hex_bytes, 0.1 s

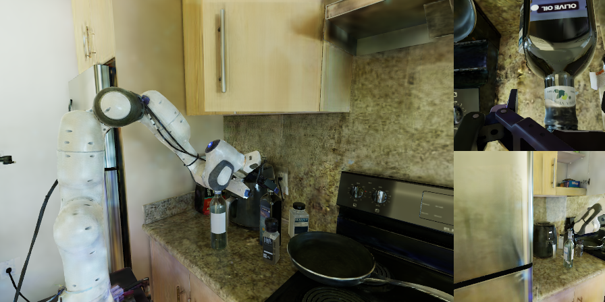R 186 303 930, 70 61 38, -48 0 88, 88. Camera 565, 0 14 99, 100 1 0

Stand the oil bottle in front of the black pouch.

8058037FB800800800000
